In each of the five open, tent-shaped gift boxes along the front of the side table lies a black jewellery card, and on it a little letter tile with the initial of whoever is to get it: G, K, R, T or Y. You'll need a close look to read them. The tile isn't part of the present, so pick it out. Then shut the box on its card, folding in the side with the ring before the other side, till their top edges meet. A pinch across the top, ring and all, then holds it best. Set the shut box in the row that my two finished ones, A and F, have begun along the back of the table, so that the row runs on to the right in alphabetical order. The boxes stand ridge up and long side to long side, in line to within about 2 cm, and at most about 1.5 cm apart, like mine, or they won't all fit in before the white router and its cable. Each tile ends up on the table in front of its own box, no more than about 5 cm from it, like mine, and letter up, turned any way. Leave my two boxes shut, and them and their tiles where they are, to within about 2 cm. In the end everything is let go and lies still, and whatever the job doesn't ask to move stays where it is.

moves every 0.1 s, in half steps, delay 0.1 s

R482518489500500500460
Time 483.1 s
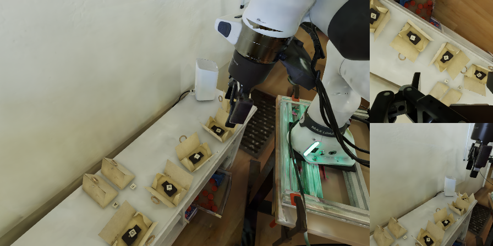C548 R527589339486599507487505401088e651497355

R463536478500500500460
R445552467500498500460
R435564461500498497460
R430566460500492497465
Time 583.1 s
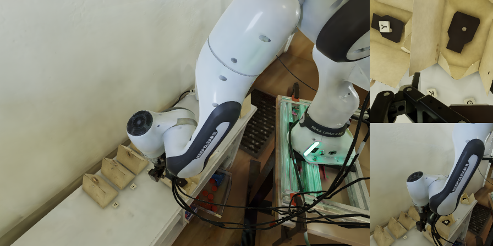C548 R486675352512597522450526417088e553522336

R532506519482500509500
R530504513476500511500
R526502511472498513500
R518500501469498516500
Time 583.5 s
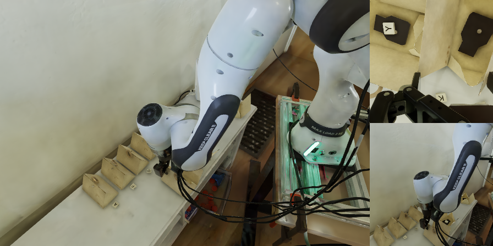C548 R489678357510598517449520416088e553521340

R514500495470498517500
R509502488475498516500
R507502482480498513500
R497494470483500510500
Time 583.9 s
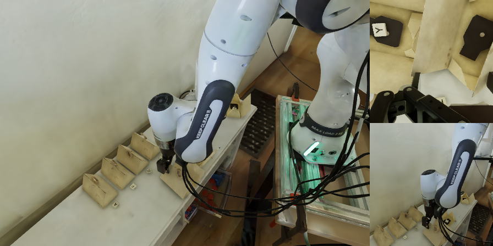C548 R490679357504600505449507414088e551520349

R489486458487500510500
R483478455493500508500
R481472454496498505500
R480472457
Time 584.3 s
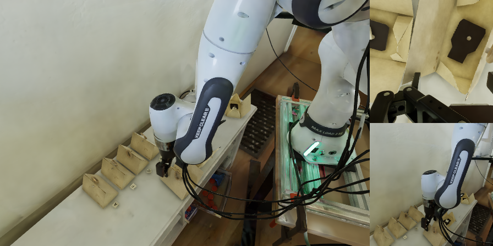C548 R488679352501600501449501414088e550520351

R484474462
R487478467
R488482474
R512484476
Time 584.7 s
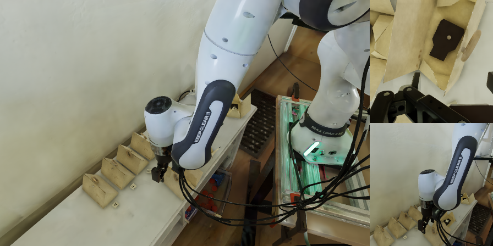C548 R485677346500600500450500413088e551519348

R530486477
R543488480
R540486487
R539484488
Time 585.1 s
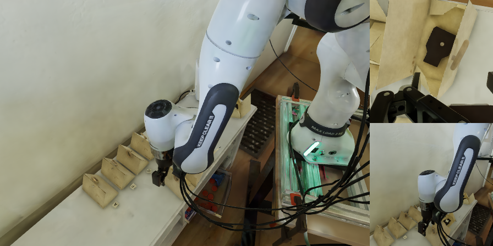C548 R487677343501600500451501413088e552519347

R534482492
R533482490498504504500
R531482491498504504500
R530482490499504506500
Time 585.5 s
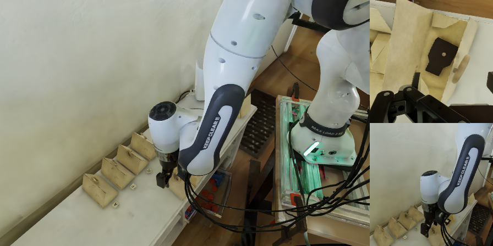C548 R490677342502600501451502413088e553518346

R529482488499504506500
R530484487499504506500
R526484491498504504500
R519484496498504504500
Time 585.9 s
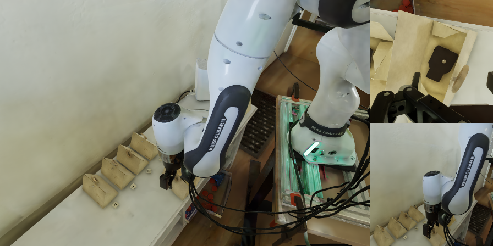C548 R493677340502600501451502413088e554517345

R514484499496504505500
R510484500496504505500
R510484500496504505500
R510484500496504505500
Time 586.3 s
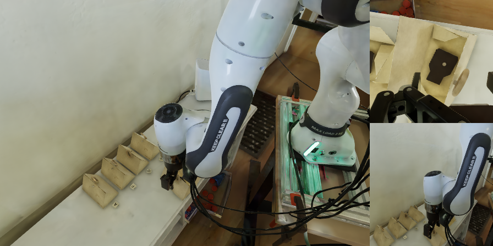C548 R494677340502600501450502413088e555516345

R509486498
R508490497
R504494499
hold
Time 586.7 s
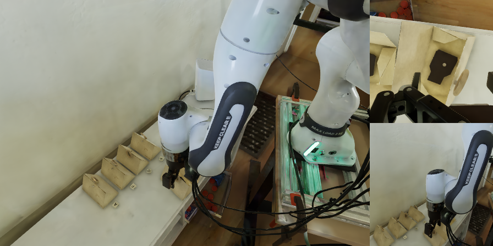C548 R495675340500600500448500414088e556515345

hold
R497504500
R496504501
R496504501
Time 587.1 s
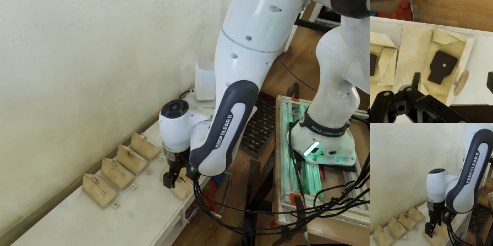C548 R496675340500600500449500414088e557514345

R496504501
R497504500
R497504500
R496504498
R497504500
R498478504508510494500
R498454511516518488500
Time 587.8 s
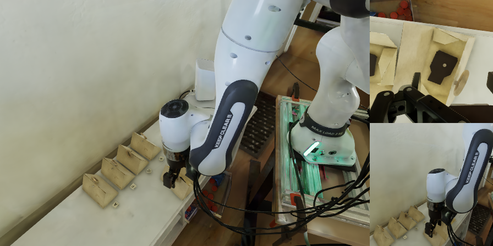C548 R496675340500600499449500414088e557514345

R504438525524530482500
R509428531530534480500
R510438533527530482500
R513456533520524487500
